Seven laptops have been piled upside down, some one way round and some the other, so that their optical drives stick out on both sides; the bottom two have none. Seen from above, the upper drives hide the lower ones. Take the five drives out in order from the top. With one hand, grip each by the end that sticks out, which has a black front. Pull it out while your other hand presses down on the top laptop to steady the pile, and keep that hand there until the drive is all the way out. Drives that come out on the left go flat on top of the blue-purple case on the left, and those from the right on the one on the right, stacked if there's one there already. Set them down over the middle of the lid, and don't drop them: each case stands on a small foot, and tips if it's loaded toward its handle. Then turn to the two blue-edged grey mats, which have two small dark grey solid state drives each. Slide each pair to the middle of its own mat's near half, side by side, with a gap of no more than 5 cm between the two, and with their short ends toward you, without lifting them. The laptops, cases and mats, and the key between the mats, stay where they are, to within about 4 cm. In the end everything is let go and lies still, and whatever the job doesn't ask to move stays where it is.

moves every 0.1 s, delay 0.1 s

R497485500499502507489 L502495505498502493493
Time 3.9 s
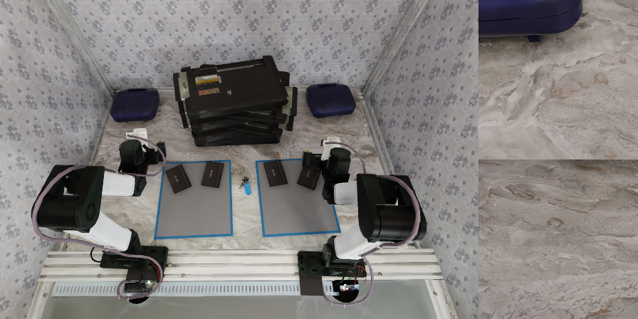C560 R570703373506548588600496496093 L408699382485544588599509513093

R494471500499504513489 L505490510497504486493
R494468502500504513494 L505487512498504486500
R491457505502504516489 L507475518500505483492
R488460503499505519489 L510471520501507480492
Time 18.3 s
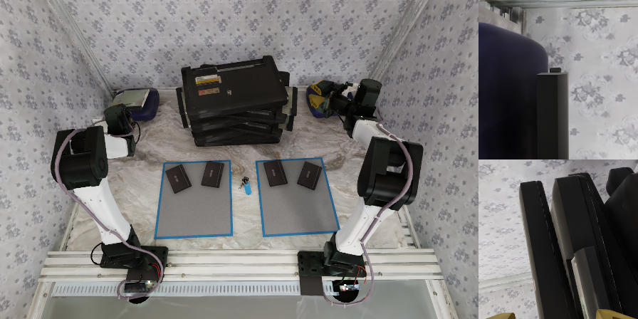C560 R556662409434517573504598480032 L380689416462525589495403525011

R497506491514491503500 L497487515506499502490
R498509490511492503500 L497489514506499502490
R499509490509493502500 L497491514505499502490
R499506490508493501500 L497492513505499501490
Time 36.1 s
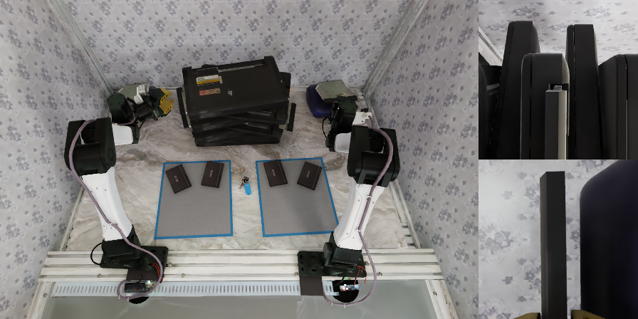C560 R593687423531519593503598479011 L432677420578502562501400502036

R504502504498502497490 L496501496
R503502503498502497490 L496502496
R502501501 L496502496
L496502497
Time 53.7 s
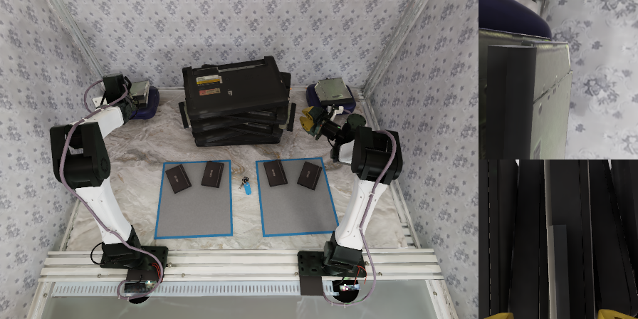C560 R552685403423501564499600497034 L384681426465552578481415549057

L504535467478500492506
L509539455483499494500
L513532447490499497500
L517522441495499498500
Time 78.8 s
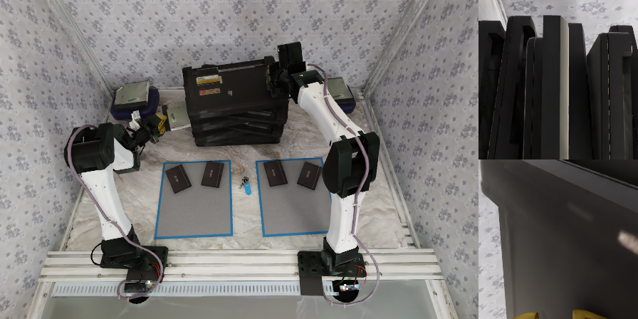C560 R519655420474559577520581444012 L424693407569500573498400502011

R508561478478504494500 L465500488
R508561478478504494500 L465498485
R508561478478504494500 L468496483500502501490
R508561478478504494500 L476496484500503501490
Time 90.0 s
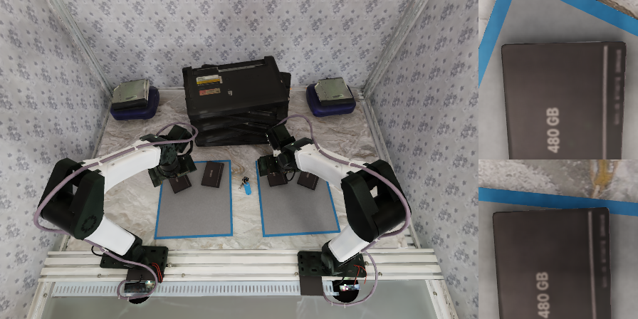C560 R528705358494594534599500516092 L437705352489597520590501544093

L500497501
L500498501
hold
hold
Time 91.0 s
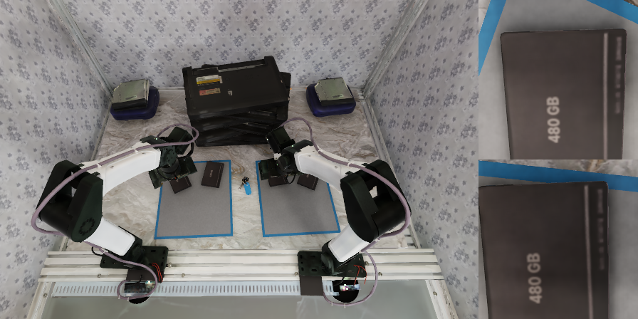C560 R529707355496595530599499516092 L438705350489597520590501543093

R497493496504497503500 L504502494
R497491498505497503500 L503501495501497500500
R495488502506497504500 L503500498502497500500
R494490506506498504500 L501503500
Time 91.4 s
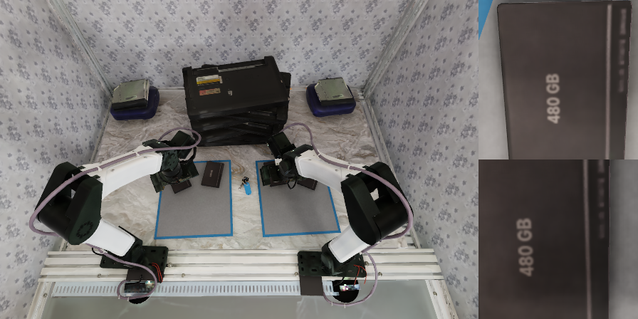C560 R531709351497596528599498517092 L439706347489598519590501544093

R493493508506498504500 L500506501
R492494509506498504500 L500506503
R492496509506498504500 L501506506
R493498509506498504500 L502507507
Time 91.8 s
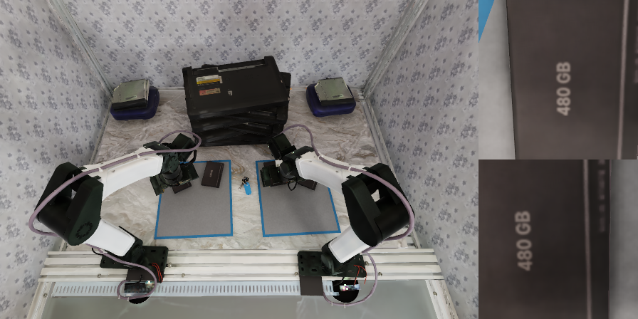C560 R531710350497596528598498517092 L439708345489598518589502545093

R493499509506498504500 L502508507
R493500510505498504500 L502509507
R493501510505498504500 L502511507
R493502510505498503500 L502512507
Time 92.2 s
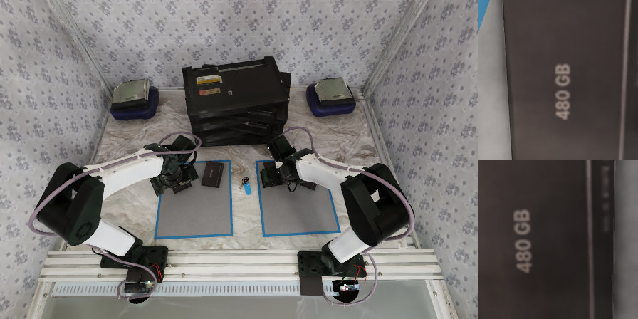C560 R531711350496595530598498517092 L439709345489598519589501545093

R494505508504498503500 L502513507
R494506508503498503500 L501514507
R493505509503498503500 L501513506
R493504509503498503500 L501513506
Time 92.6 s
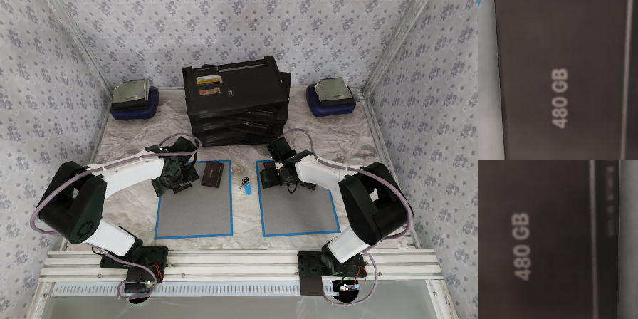C560 R531713350496595530598499517092 L439711346490598519589500545093

R493504509504498503500 L501513506
R494505508503498503500 L501515505
R494506507503498503500 L501515505
R495508507503498502500 L501514506
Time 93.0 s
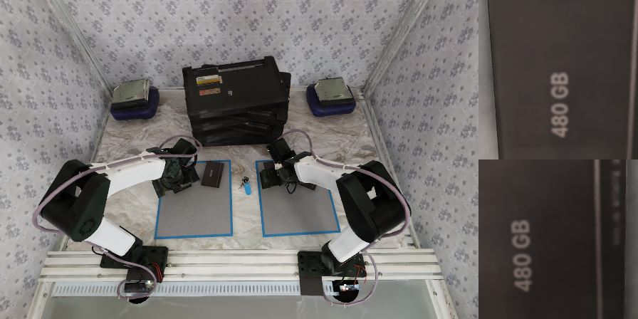C560 R530715351496595531598499517093 L439713346490598520589500545093

R500500500500500500500 L500500500500500500500
R500500500 L500500500
hold
hold
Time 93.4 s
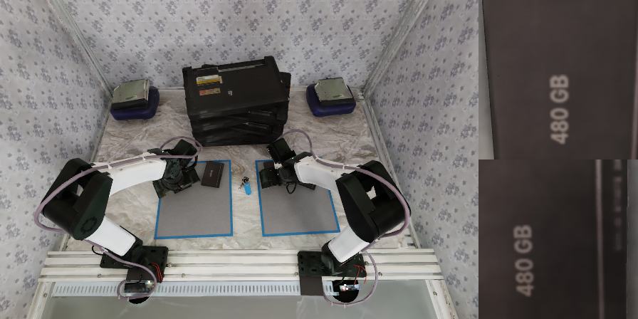C560 R530715351495595532598500517093 L439715346490598520589500545093

hold
R500500501500500500495 L500500501500500500495
R500500501500500500495 L500500501500500500495
R500500501500500500495 L500500501500500500495
R500500501500500500495 L500500501500500500495
R500500501500500500495 L500500501500500500495
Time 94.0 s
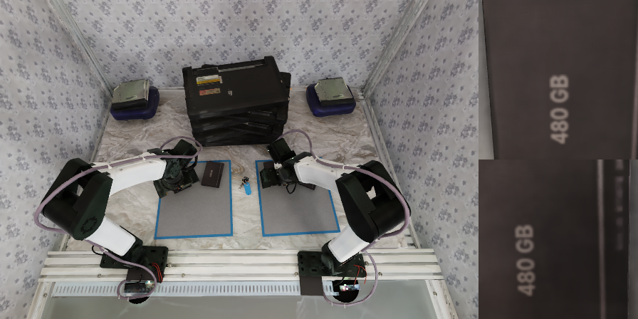C560 R530715351495595532598500518088 L439715346490598520589500545088

R500500501500500500495 L500500501500500500495
R501500501500500500495 L501500501500500500495
R500500501500500500495 L501500501500500500495
R501500501500500500495 L500500501500500500495
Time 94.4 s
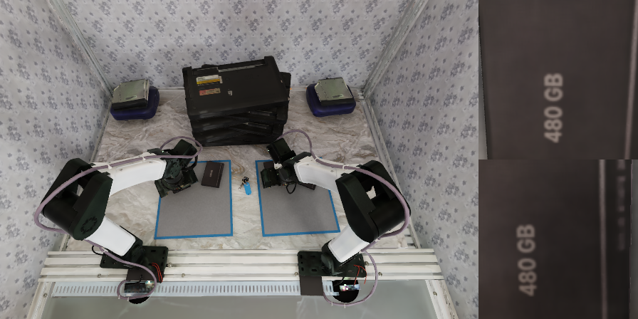C560 R530715351494595532598500518080 L439715346490598520589500545079

R501500501501500500495 L500500501500500500495
R501500501501500500495 L501500501500500500495
R501500500500500500495 L501500500500500500495
R502500500500500499495 L501500501500500500495
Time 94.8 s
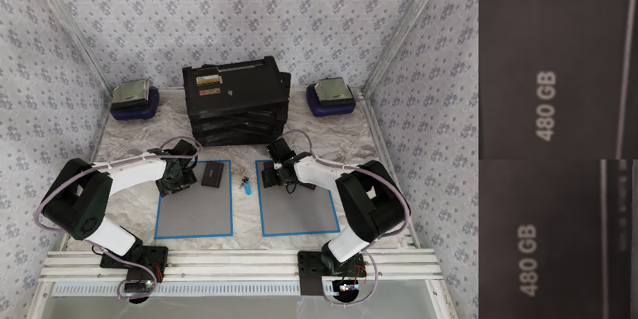C560 R529715351494595532598500518074 L439715346490598520589500545072

R501500500500500499495 L500500501500500500495
R501500500500500499495 L500500501500500500495
R501500500500500500495 L501500501500500500495
R501500500500500500495 L501500500500500500495
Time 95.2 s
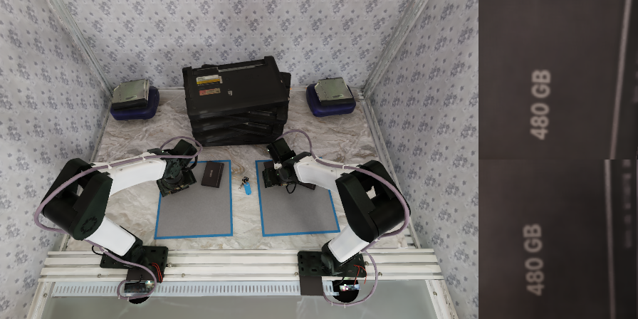C560 R530715351494595532598500518068 L439715346490598520589500545067

R500500500500500500495 L501500501500500500495
R500500500500500500495 L500500501500500500509
R500498500500500500509 L500498501
R500496500 L500496501
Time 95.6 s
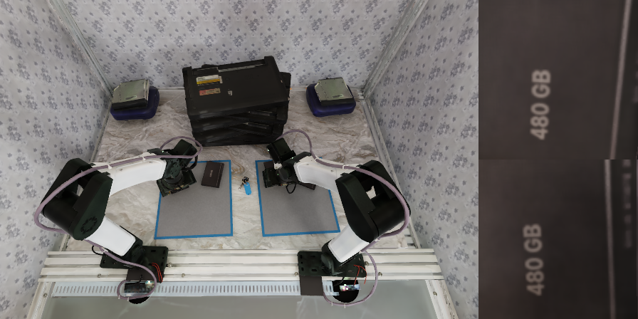C560 R530715351494595532598500518067 L439715346490598520589500545067

R494496488499501500500 L502496492499504499500
R488496476498502501500 L504496483498508499500
R488497466497504501500 L503497473497511499500
R489497458496505502500 L500498465496513499500
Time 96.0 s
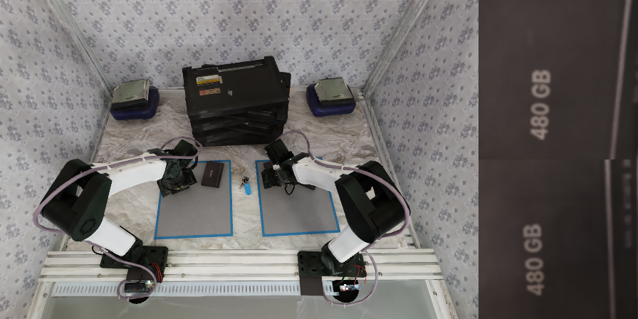C560 R528714349496595532598498517067 L440714345491598520590500543067

R496497457495507502500 L496501461495513500500
R501497459496509502500 L496502462495513500500
R505497461496509502500 L498502463496513500500
R507497462496509501500 L499502464496513500500
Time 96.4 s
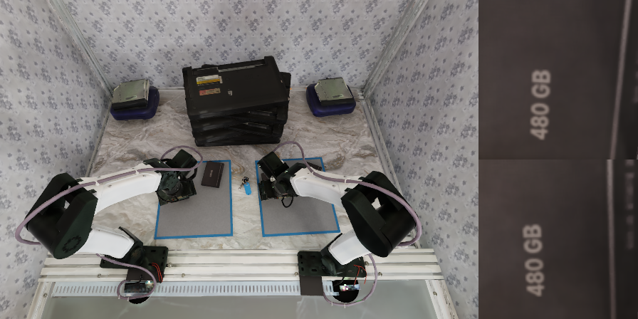C560 R526715338497596529599499514068 L441713335495598518595499531067

R508497463496509501500 L499502465496512500500
R508497464497509501500 L499502465495512500500
R509497465497509502500 L498503465495511501500
R510497465497509502500 L498503465495511501500
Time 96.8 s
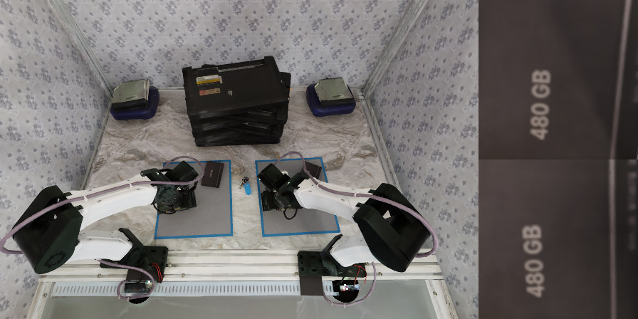C560 R528715327499597526600499509067 L443713326498599516598499519067

R510497466497509502500 L498503465495511501500
R509497466497509502500 L497503466495510501500
R509498466497509502500 L497503466495509501500
R510498466497509502500 L496504466495508502500
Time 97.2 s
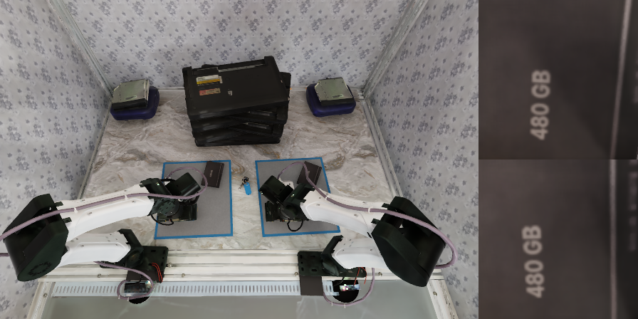C560 R530714318500597523600499503067 L445713317501599514600499505067

R508498476498508501500 L494504474496505502500
R506498486499507501500 L492504483497501502500
R504499493500505501500 L491504490497498502500
R503499495500504501500 L491504493498498501500
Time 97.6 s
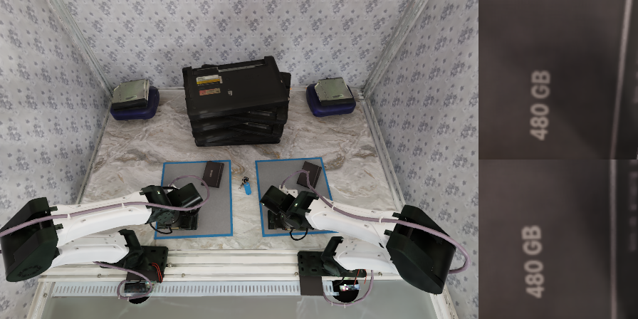C560 R532714312501598521600499499067 L446713311501599512600499498067

R502498495500502501514 L491504493498499501514
R502498496500502501513 L491504493498499502513
R502499497500501501507 L493503494498499502507
R501500498 L496502497
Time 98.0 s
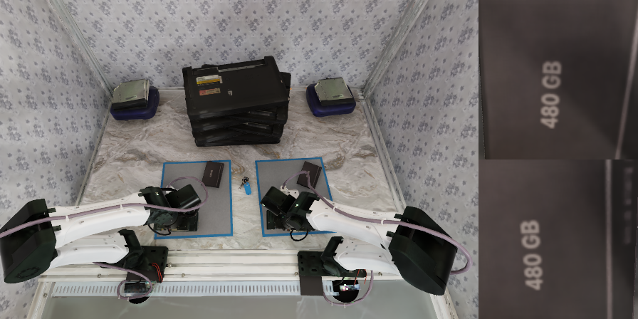C560 R532714311501598521600499497080 L445713310501599511600499499080

L498501499
hold
R499494500 L500494500
R499488500 L500488500
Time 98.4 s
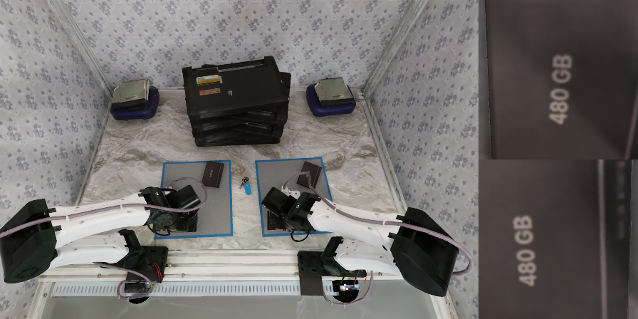C560 R533714311501598521600499496080 L444714309500600510600501499080

R501471504500501501500 L503471505
R501455510501502501500 L508454512501501499500
R506460523502505502514 L519460526503503498514
R516476531501507500514 L520475535504505498514
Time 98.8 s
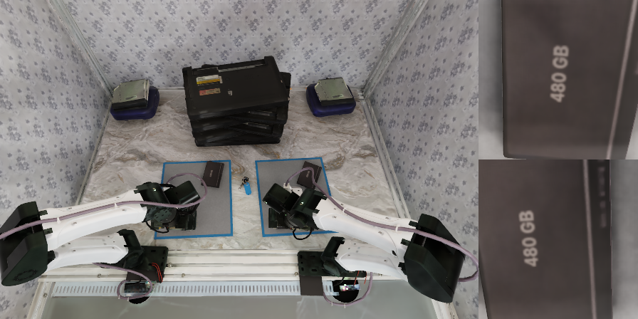C560 R533706312500598522600501493083 L445706311500600510600500500083

R522492530499506498507 L516493534503506501507
R520497532498504498500 L520498538503507501500
R515497537500503500500 L528496546506508498500
R511497539501502502500 L532495549508508496500
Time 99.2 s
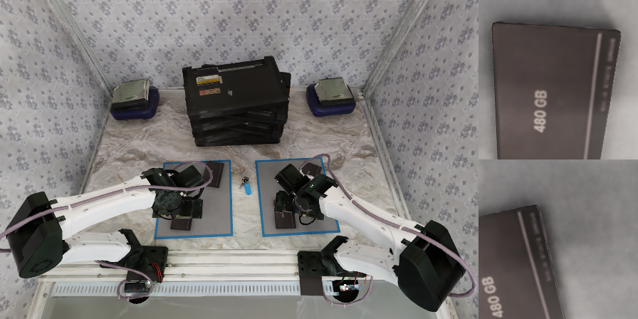C560 R542703320507598520598498480092 L448704318497600508600503498093

R509497543503502503500 L533496552509508495500
R508497548504502504500 L533496553510508496500
R506496549505503505500 L531496552510507496500
R507497551506503505500 L532497554510508497500
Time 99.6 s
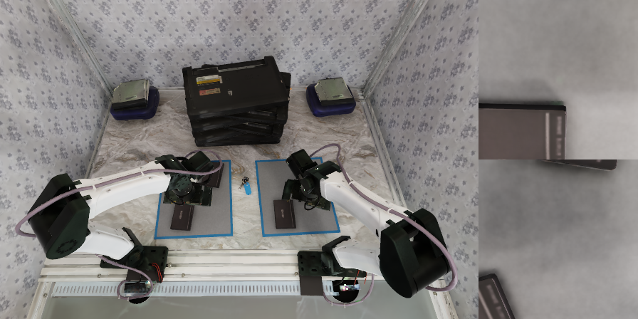C560 R549704329511598517595494470092 L455705329499599511600502493093

R507497550506503505500 L530497554510507497500
R508497549506503505500 L528497553510507498500
R503497540506501504500 L521497542509505498500
R502496536506500504500 L518496538509505498500
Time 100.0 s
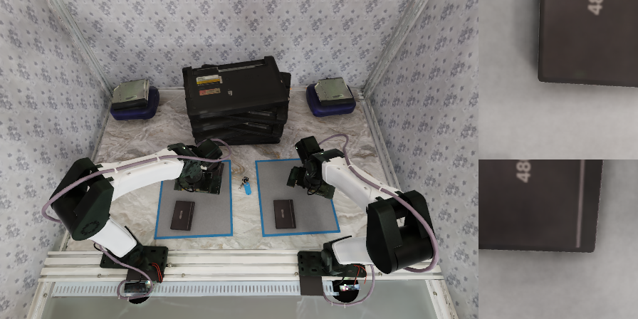C560 R554705339512598517593495462092 L462705340501599514599500488093

R501497533505500504500 L516497535508504499500
R503497534505501504500 L516497536508504499500
R502498533505500504500 L515498534507503499500
R501498530505500504500 L514498531507503499500
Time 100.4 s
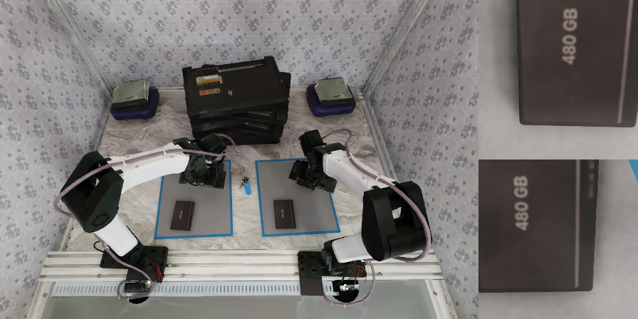C560 R556705343513598517591495460092 L464705345502599515599500486093

R500498528505499504500 L513497529507503499500
R500497527505499504500 L512497528507503499500
R500497526505499504500 L511497528507502499500
R500498527505499504500 L511498529507502499500
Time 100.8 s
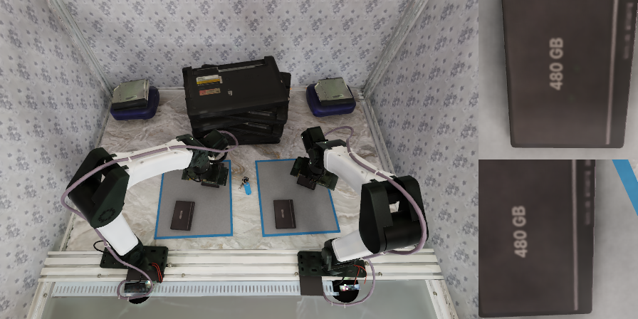C560 R558705347513598518590495457092 L467705348502599516599500483093

R499498525504499504500 L511498527507502499500
R498498523504498504500 L510498524507502499500
R497498521504498504500 L508498522507501499500
R497498519504498504500 L508497521507501499500
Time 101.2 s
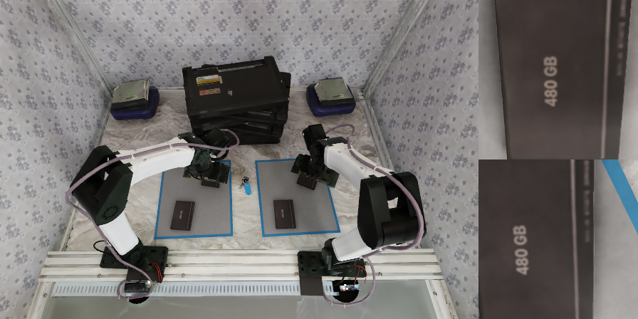C560 R559705349514598518590496456092 L467706350503599516598500483093

R497498518504498504500 L507498521506501499500
R497498518504498504500 L507498520506501499500
R497498516504498503500 L506498517505501499500
R497499511503498502500 L504498511504501499500
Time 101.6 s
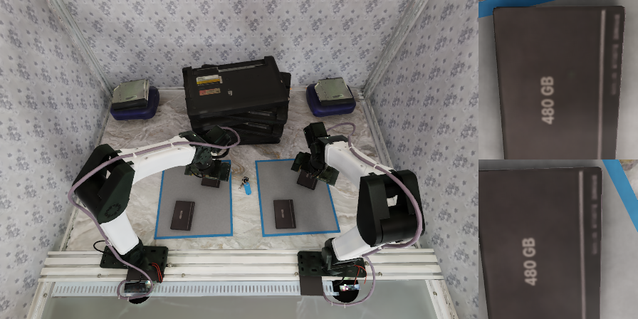C560 R559705351512598519590497456092 L468705352503598519598500482093

R498500505 L502499506
R499500502 L501500503
hold
hold
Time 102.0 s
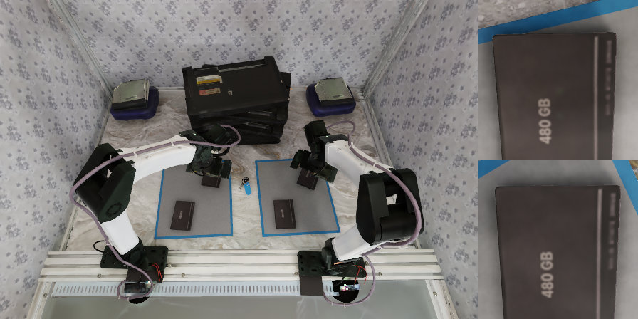C560 R558705354510597521591500458092 L469705355504597522598500481093

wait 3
R500501497 L499501497
R499502495 L498501494
R498503492 L497502491
R498503490 L496503489
R498504487 L495504486
R498505485 L494504483
R497504485 L494502483
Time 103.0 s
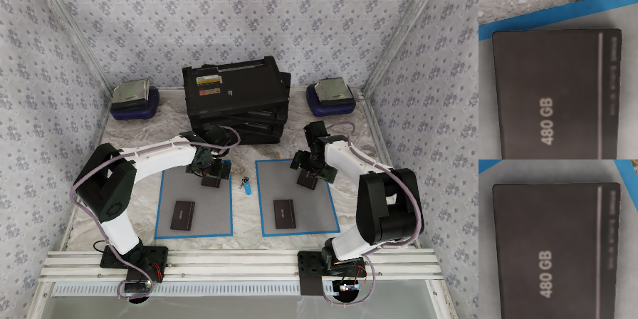C560 R558706353510597521591500458092 L469707355503598522598501481093

R496504488 L496501486
R496504491 L499501490
R497504493 L500501492
R498505494 L499502492
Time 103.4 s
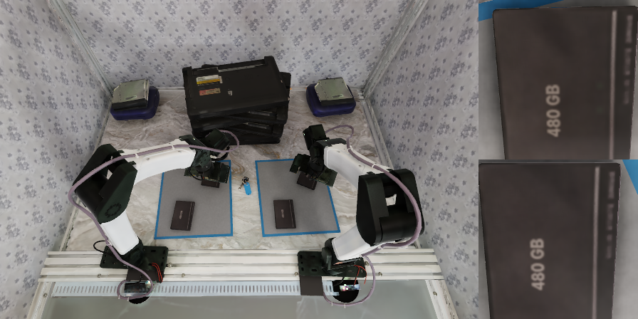C560 R558708351510598520591500458092 L468709353503598521598501481093

R498507494 L499505491
R498508493 L498506491
R498510492 L499507491
R498511492 L498509491
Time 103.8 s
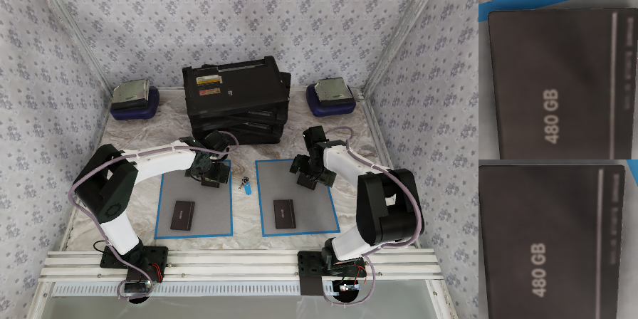C560 R558709351509597521591500458092 L468710353504597522598500481093

R498512492 L498509491
R498513492 L498511491
R498515492 L498512491
R498514491 L497513490
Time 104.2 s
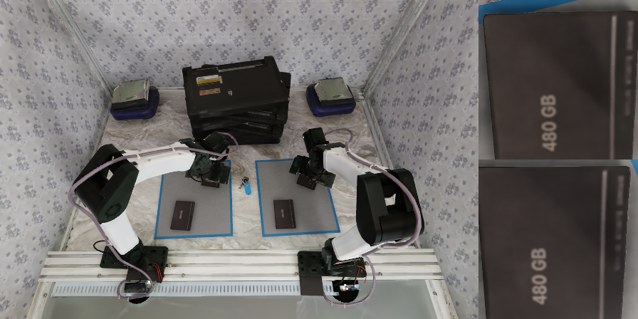C560 R558710352509597523591501458092 L468711353505597523598500481093

R498514491 L497514490
R498514491 L497516489
R498515491 L497517489498499502500
R498516490 L496517489498499502500
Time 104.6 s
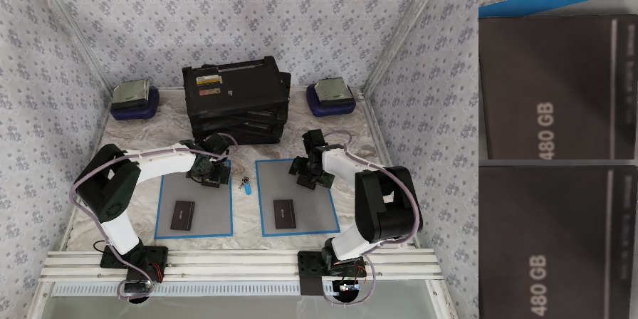C560 R558712352509597523591501458092 L468712354506597524598499481093

R498515491 L496516489498499502500
R498515491 L496516489
R498515491 L496516489
R498516491 L496517489
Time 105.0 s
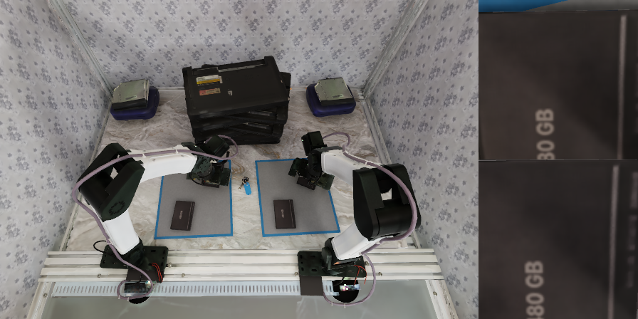C560 R558715352509597523591501458092 L468715354505597524598500481093

R500500500500500500500 L500500500500500500500
hold
R499499500 L500500499
R498500499 L501500498
R498500499500500500495 L501500498500500500495
R498500499500500500495 L501500498500500500495
R498500499500500500495 L501500498500500500495
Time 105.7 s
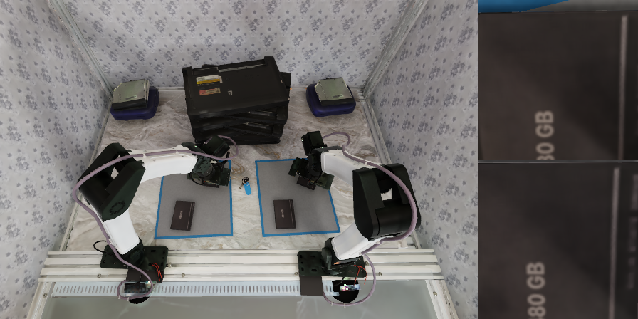C560 R558714352509597523591501458090 L468715354505597524598500481090

R499500499500500500495 L501500498500500500495
R500500499500500500495 L501500498500500500495
R500500499500500500495 L500500499500500500495
R500500499500500500495 L500500499500500500495
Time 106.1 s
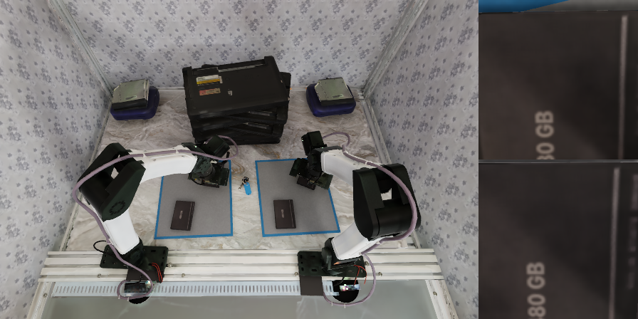C560 R558714352509597523591501458083 L468715354505597524598500481083

R500500499500500500495 L500500499500500500495
R500500499500500500495 L500500499500500500495
R500500499500500500495 L500500499500500500495
R500500499500500500495 L500500499500500500495
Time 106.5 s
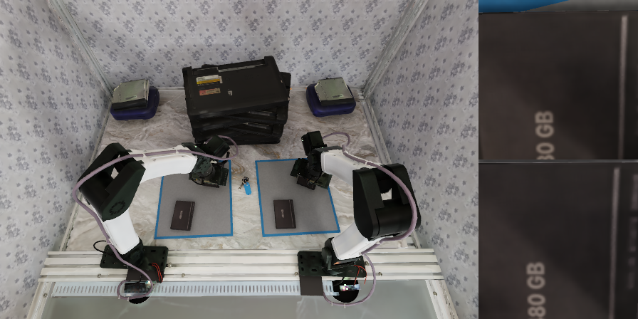C560 R558714352509597523591501458076 L468715354505597524598500481076

R500500499500500500495 L500500499500500500495
R500500499500500500495 L500500499500500500495
R500500499500500500495 L500500499500500500495
R500500499500500500495 L500500499500500500495
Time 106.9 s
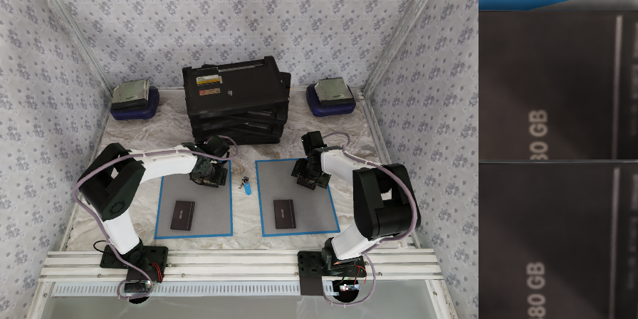C560 R558714352509597523591501458070 L468715354505597524598500481068

R500500499500500500495 L499500499500500500495
R500500499500500500495 L500500499500500500495
R500500499500500500495 L500500499500500500495
R500500499500500500495 L499500500500500500509
